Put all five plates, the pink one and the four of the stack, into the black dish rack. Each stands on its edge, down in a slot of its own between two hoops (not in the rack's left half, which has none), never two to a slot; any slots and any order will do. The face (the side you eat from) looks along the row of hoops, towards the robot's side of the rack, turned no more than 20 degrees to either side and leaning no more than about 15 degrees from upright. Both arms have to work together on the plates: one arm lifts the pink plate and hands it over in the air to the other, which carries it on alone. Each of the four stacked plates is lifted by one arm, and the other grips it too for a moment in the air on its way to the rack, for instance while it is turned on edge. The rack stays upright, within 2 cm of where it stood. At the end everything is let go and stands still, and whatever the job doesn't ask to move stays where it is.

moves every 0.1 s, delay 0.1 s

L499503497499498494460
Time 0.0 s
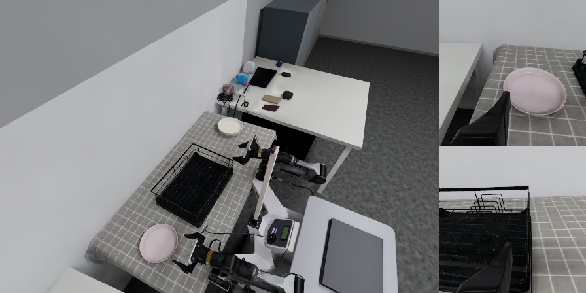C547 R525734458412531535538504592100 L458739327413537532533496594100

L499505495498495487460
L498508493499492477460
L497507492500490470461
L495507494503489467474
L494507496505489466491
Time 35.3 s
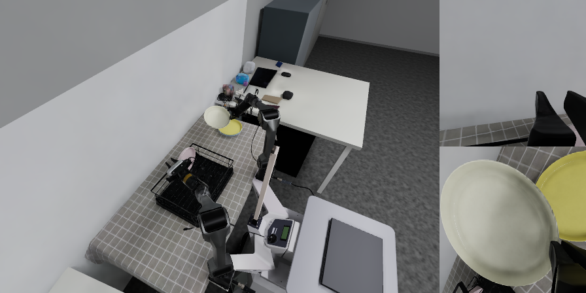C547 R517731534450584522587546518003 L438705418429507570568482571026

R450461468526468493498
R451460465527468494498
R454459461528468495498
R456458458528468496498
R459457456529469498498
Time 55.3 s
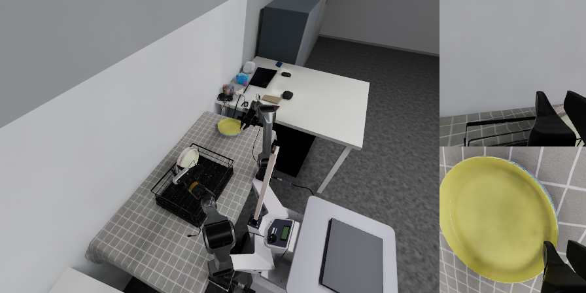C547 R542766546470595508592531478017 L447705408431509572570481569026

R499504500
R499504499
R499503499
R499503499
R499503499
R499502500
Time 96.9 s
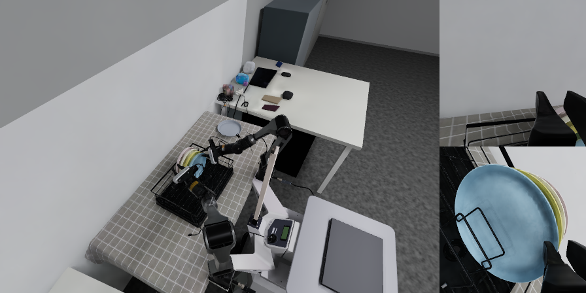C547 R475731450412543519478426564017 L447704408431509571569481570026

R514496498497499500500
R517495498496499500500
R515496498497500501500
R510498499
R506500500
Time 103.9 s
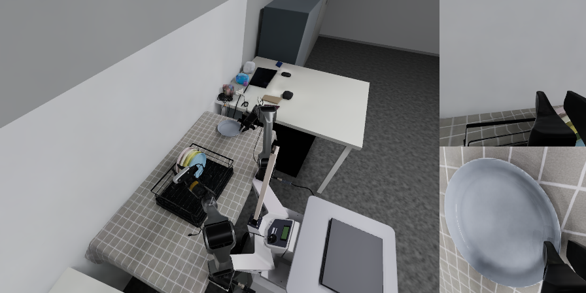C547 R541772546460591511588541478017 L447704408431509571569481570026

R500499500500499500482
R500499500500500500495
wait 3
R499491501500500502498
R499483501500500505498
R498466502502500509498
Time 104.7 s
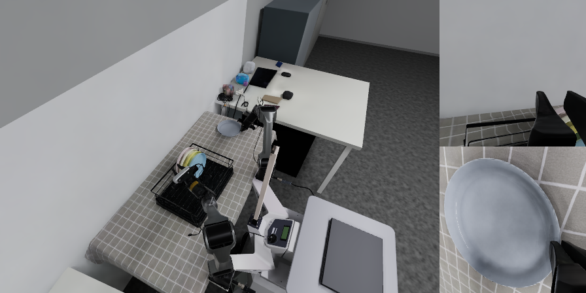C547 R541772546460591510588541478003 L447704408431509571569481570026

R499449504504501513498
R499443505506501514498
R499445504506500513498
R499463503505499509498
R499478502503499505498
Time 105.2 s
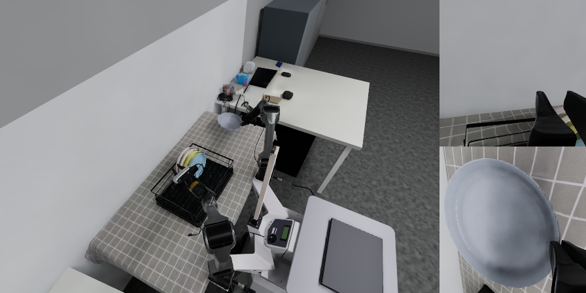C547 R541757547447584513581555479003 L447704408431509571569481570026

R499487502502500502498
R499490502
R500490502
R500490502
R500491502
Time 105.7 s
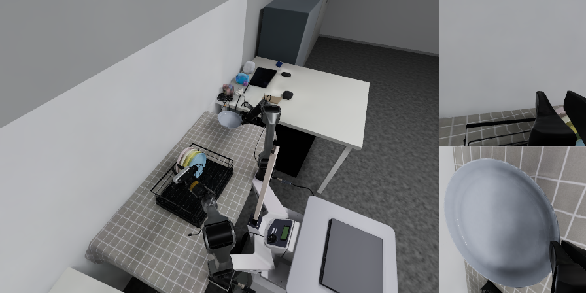C547 R541755547445583514580556480003 L447704408431509571569481570026

R500494502
R500497501
hold
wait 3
R488492499504494499498
R477484498508488497498
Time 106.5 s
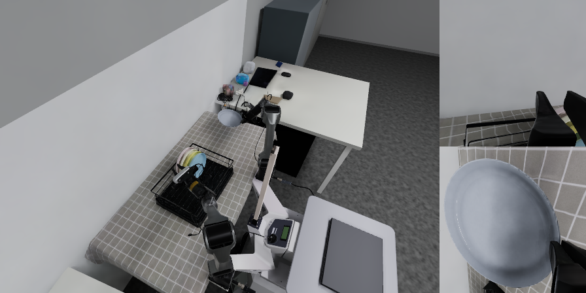C547 R541752547445582515580557480003 L447704408431509571569481570026

R460470494514479494498
R445461488519471492498
R441457482521468491498
R442457478522467492498
R445457474522469492498
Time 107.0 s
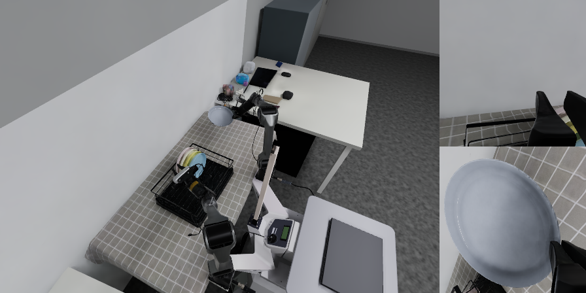C547 R522738544445582516583553517003 L447704408431509571569481570026

R447457472523469493498
R450457468523470494498
R452456466523471494498
R455456462524472495498
R457455460524473496498
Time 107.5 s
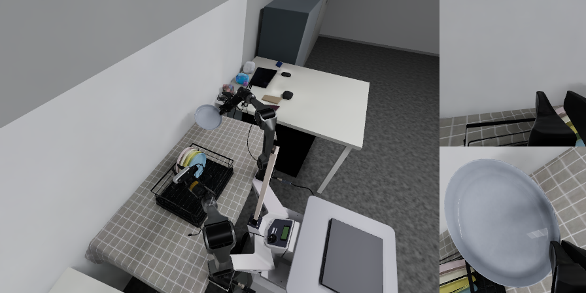C547 R500719529443581516568535564003 L447704408431509571569481570026

R461454457524473497498
R464454456524474498498
R467455453525474500498
R468456451525475501498
R467459449526474502498
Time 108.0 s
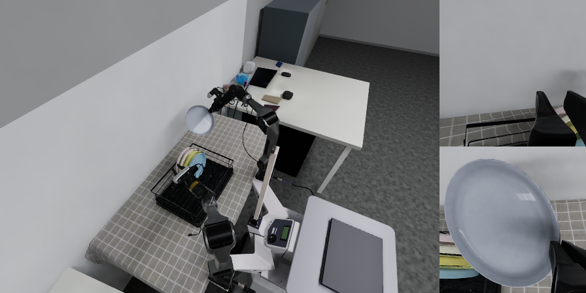C547 R484699509437576517536510593003 L447704408431509571569481570026

R465460448527474504498
R462465447528474506498
R459469447529474508498
R454477447528474510498
R452485447527475511498
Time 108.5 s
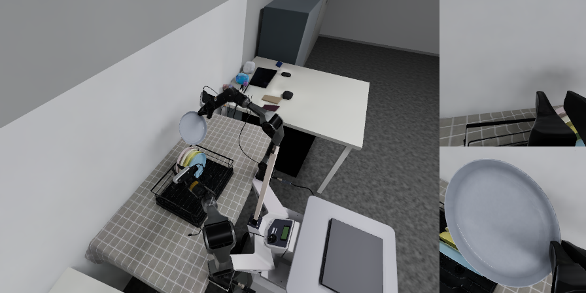C547 R470685483426566513497477597003 L447704408431509571569481570026

R451496446526476512498
R452502445525477513498
R458503449522481512498
R464503453520484512498
R472504466515489509498
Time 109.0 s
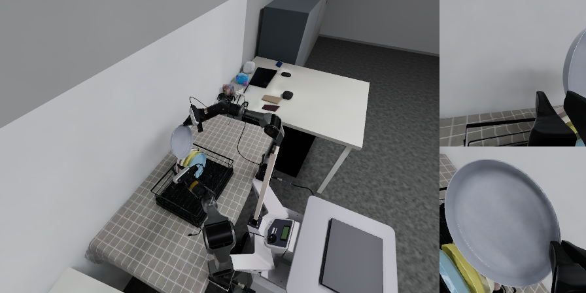C547 R454684457414551502470447579003 L447704408431509571569481570026

R478505475512492507498
R485505488507496505498
R490503497505499504498
R492503502503500503498
R492502502
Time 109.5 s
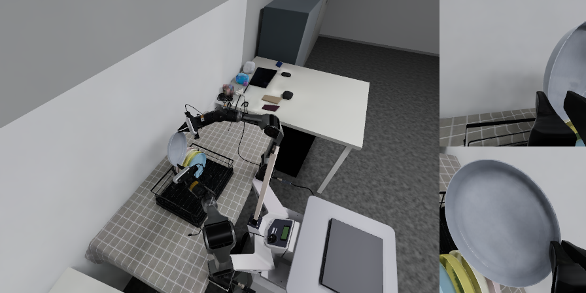C547 R449685448411546498465436569003 L447704408431509571569481570026

R493502502
R493502502
R494502502
R496502501
R498501501
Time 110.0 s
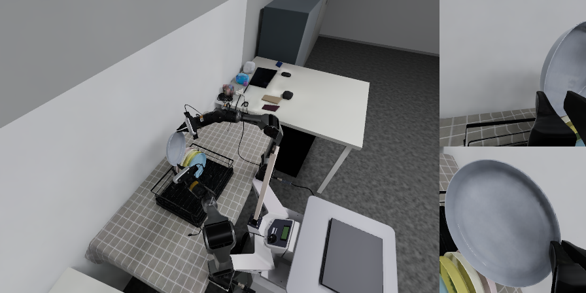C547 R448686449410544499467435569003 L447704408431509571569481570026

hold
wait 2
L494500507
L488501513
L483501519
L481504522499500500500
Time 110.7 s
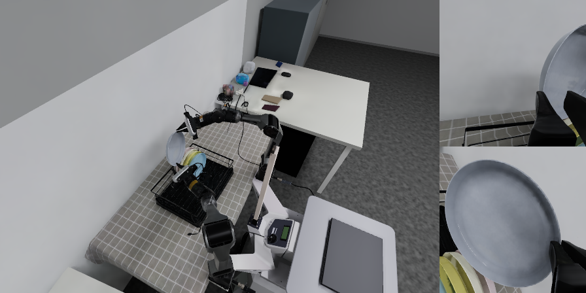C547 R447686449410544499467435568003 L445703410430508571569481570026

L486505519
L490505515
L493505510
L494504508
L496505506
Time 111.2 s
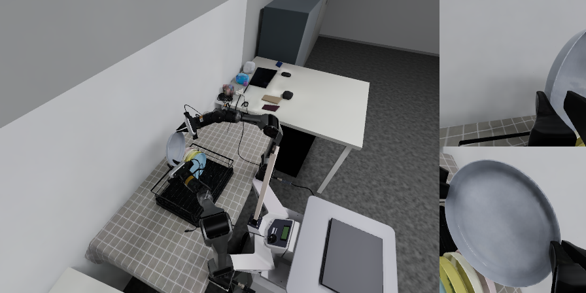C547 R447686449410544499467435568003 L441704415430507571569482570026

L497504506
L497504505
L497504504
L498505504
L498505504
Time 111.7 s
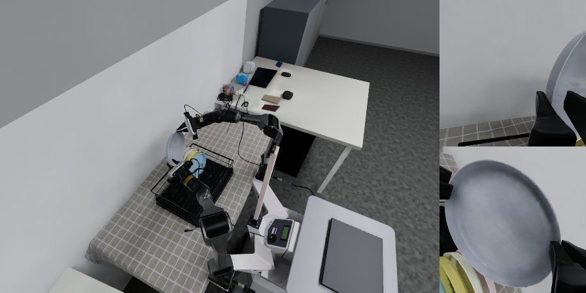C547 R447686449410544499467435568003 L440704415430507571569482570026

L499504503499500499474
L499502502500500500475
L499500501500500500489
hold
hold
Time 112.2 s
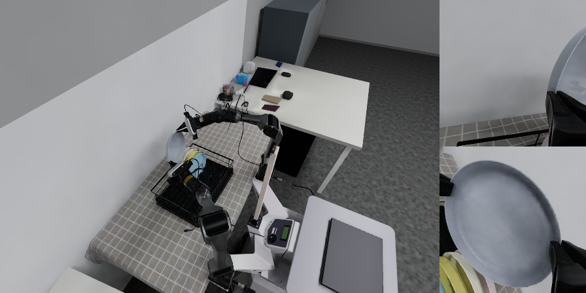C547 R447686449410544499467435568003 L440705416430509571569482570003

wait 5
L500500500500500500525
L501499500500500500525
L500500500500500500516
hold
hold
hold
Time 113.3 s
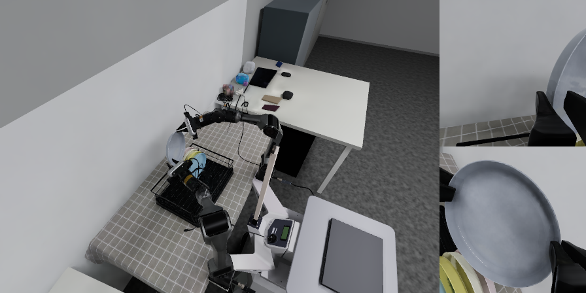C547 R447686449410544499467435568003 L439705416430508571569482570026

hold
L506501494
L512501488
L517501481
L520497477
R511498497499501501498 L517495479
R522497495497503502498 L513495482
R535498492495504504498 L507496488
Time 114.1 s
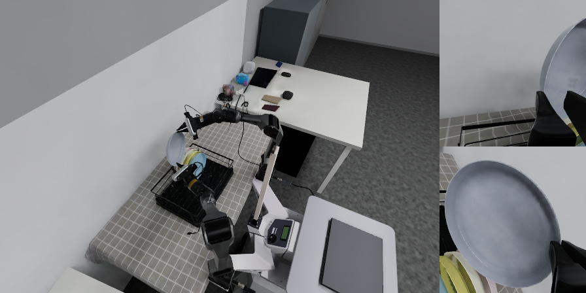C547 R449686448410544499467436569003 L446706411431510572570481569026

R541497493495505506498 L503496491
R540498494496504506498 L501496494
R539501495496504507498 L500496495
R541506494495504507498 L499497494
R539509491495502506497 L497498494
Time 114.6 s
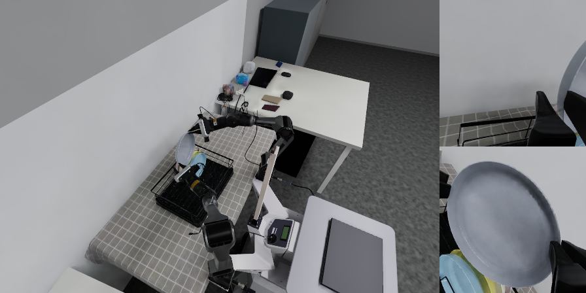C547 R464686446407537502477438575003 L449705410432509573570481568026

R537515495494503506497 L497498495
R534518504493506508497 L498498496
R528516507493506508497 L499498498
R522518512495508507497
R517519516498509506497
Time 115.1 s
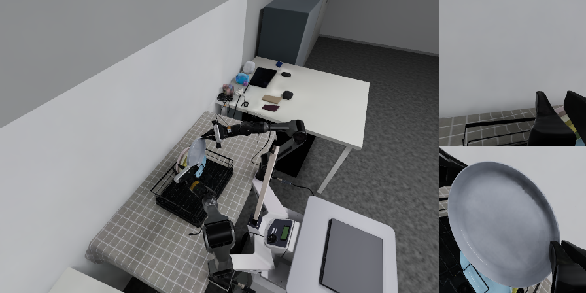C547 R479693444405531503485445582003 L448705409430509571569482570026

R514519518499509504497
R511515515500508503497
R506513511501505502497
R503511508503504501497
R501511506504503500497
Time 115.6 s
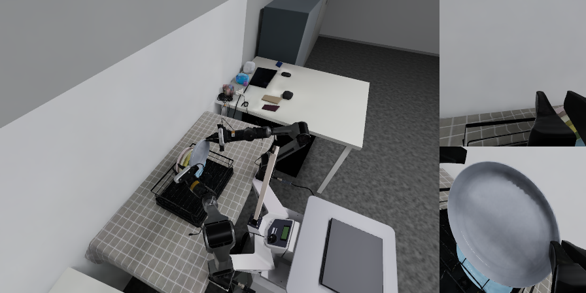C547 R483701449405528511493446584003 L448704408430509571569482570026

R500510505504502500497
R499510504504502499497
R498511503503502499497
R498513502504502498497
R498514501504501498497
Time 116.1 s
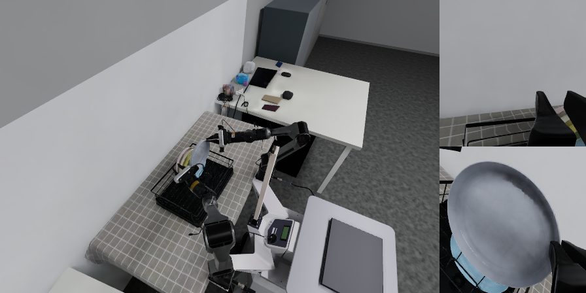C547 R483704450405527514495442582003 L448704408430509571569482570026

R498511502503501498497
R499508502
R499506502
R499506502
R499506502
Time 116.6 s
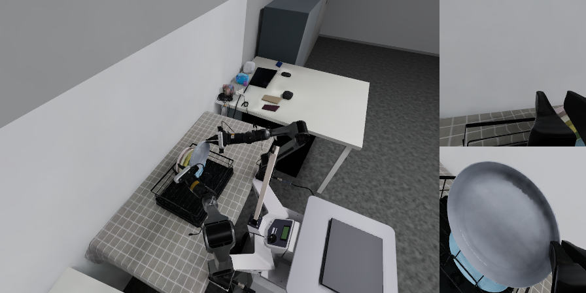C547 R483705450405527515495441580003 L448704408430509571569482570026

R500506502
R500505501
R500503500
hold
hold
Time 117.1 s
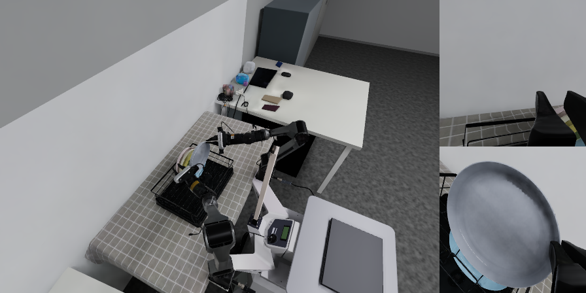C547 R483707450405528515495441580003 L448704408430509571569482570026

hold
hold
hold
R500504499501499499497
R500508498503499498498
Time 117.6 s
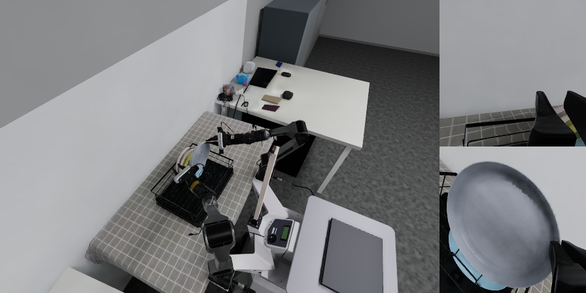C547 R483707450405528515495440580003 L448704408430509571569482570026

R500511498503499497497
R500512498504499498498
R500512498503500498498
R500512498503500499498
R500515498504500498498
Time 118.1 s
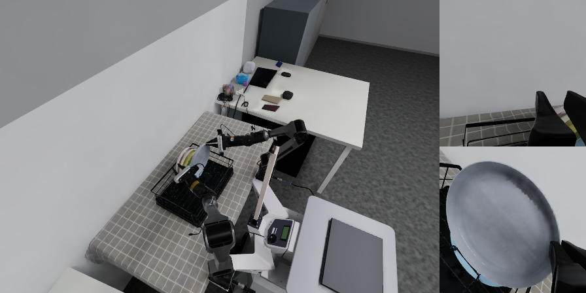C547 R483710450406529516494437577003 L448704408430509571569482570026

R500519498504500496498
R500513498503499497498
R500508498
R501504498
R501503498
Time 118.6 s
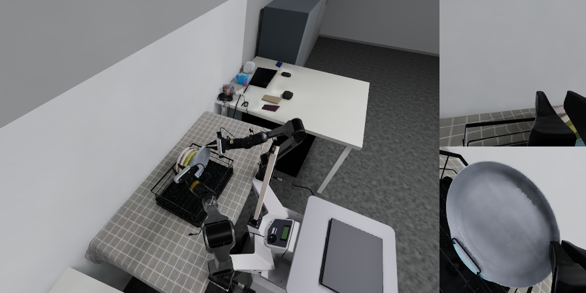C547 R483715450406530518493434575003 L448704408430509571569482570026

R500503498
R500503498
R501503498
R501502498
R501502499
R501502499
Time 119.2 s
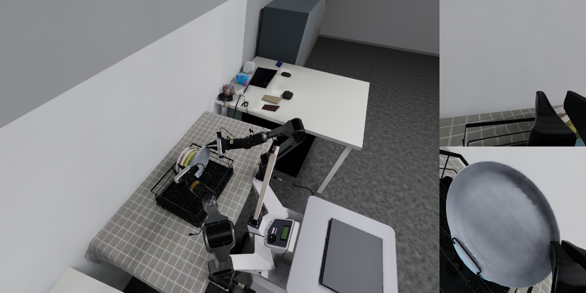C547 R483715449406530517492434574003 L448704408430509571569482570026

R501502499
R501502499
R500502499
R500502499
R501502499
R500502499
R500502499
R499512498502500498498
R498523497505500496498
R496533496508500494498
R495536496510500494498
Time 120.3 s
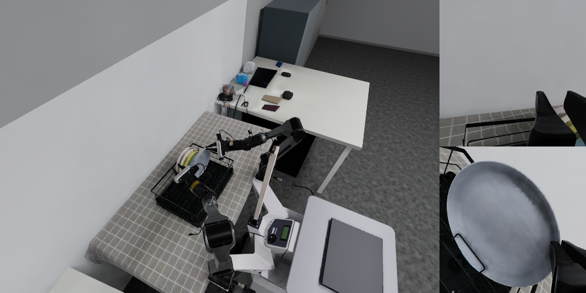C547 R483719448407533518490432573003 L448704408430509571569482570026

R495530497510501495497
R496524499510501497497
R497514501508501499497
R497508502506501500497
R497501502505501501497
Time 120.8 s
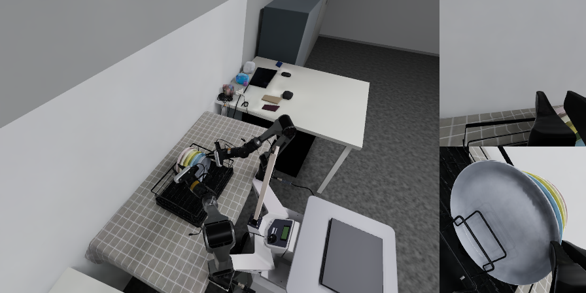C547 R482732446410539520483427566003 L448704408430509571569482570026

R498498502504501502497
R498498503503501501497
R499498503
R499498503
R498498503
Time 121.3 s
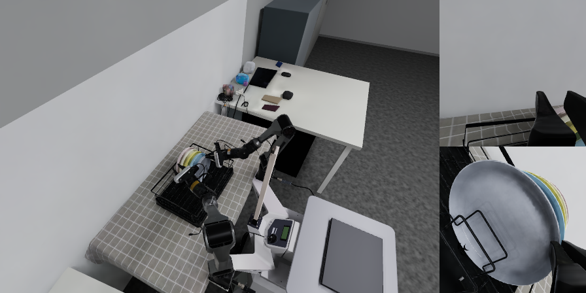C547 R482732446410538521484425565003 L448704408430509571569482570026

R498498503
R499498503
R499498502
hold
hold
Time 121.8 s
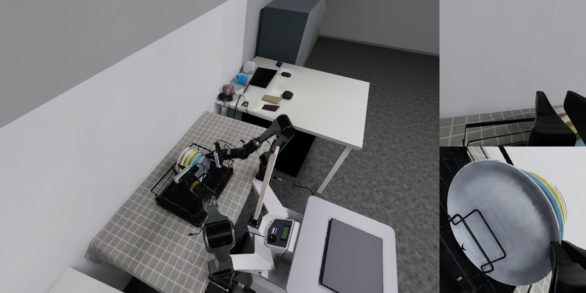C547 R481732447410537522484425564003 L448704408430509571569482570026

hold
hold
R499499500500500501516
R499499500500500501516
R500499500500500501510
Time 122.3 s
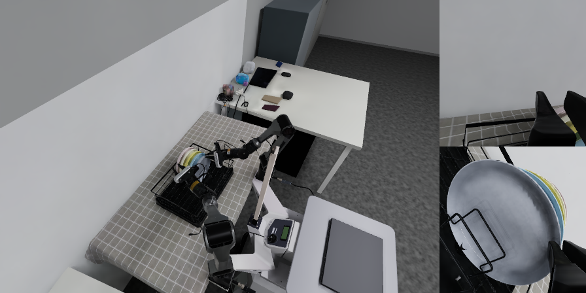C547 R481732447410537522484424563011 L448704408430509571569482570026

hold
hold
hold
R509496499496499502500
R519493498492499504500
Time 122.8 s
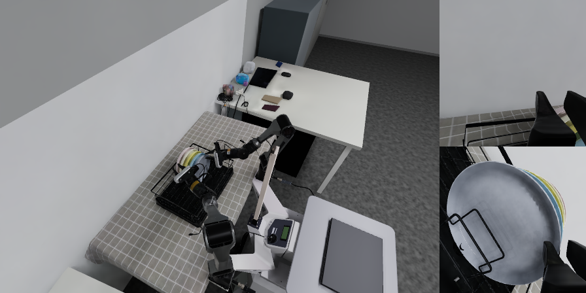C547 R481732447410536522485424563017 L448704408430509571569482570026

R522481500486498507500
R521472502481498510500
R517475504482498508500
R515483505486499504500
R511494503492500500500
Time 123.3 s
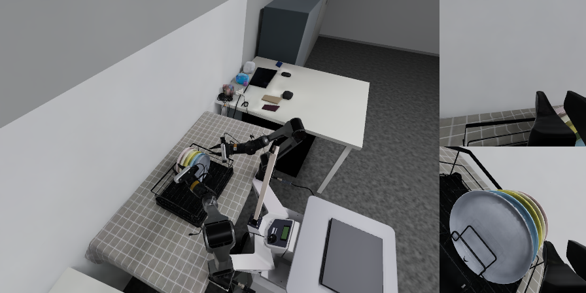C547 R488722448405529515493436577017 L448704408430509571569482570026

R507499501497500499500
R503500501
R502500502
R502500501
R502500501
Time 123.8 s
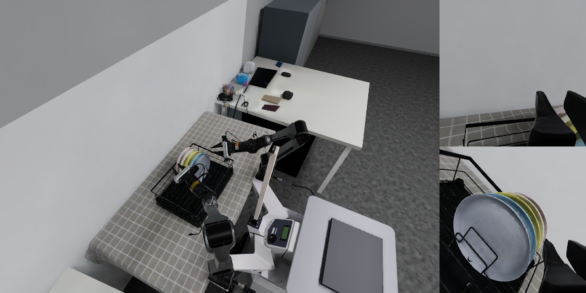C547 R489721448405529513492440579017 L448704408430509571569482570026

R502500501
hold
hold
hold
hold
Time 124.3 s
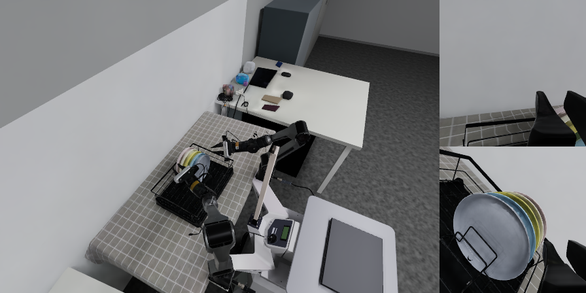C547 R490721449405529513492440579017 L448704408430509571569482570026

hold
hold
hold
hold
hold
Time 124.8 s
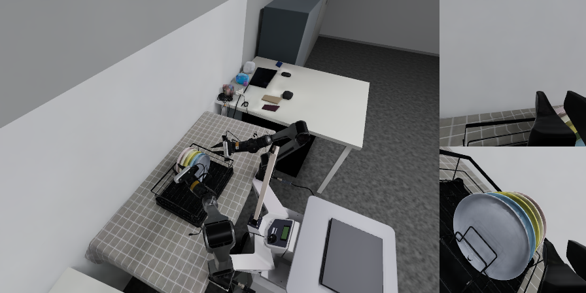C547 R490721449405529513493440580017 L448704408430509571569482570026

hold
hold
hold
hold
hold
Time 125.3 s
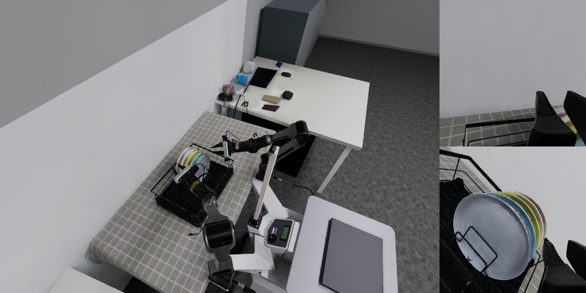C547 R490721449405529513493440580017 L448704408430509571569482570026

done
